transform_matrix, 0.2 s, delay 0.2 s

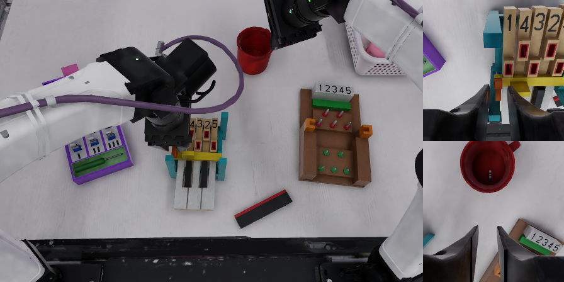R 445 -140 172, 52 20 -83, 35 -94 -1, 22. L 249 72 105, 26 -2 -97, -4 -100 1, 21. Camera -3 6 699, 40 -1 -92, -1 -100 1
right matrix: 0.779 0.352 0.519 0.445 0.289 -0.936 0.201 -0.140 0.556 -0.007 -0.831 0.172; gripper: 0.022
left matrix: 0.966 -0.039 0.256 0.249 -0.034 -0.999 -0.024 0.072 0.257 0.015 -0.966 0.105; gripper: 0.021

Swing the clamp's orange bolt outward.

right matrix: 0.780 0.352 0.518 0.445 0.289 -0.936 0.201 -0.140 0.556 -0.007 -0.831 0.172
left matrix: 0.970 -0.039 0.241 0.248 -0.040 -0.999 -0.004 0.073 0.241 -0.005 -0.970 0.096
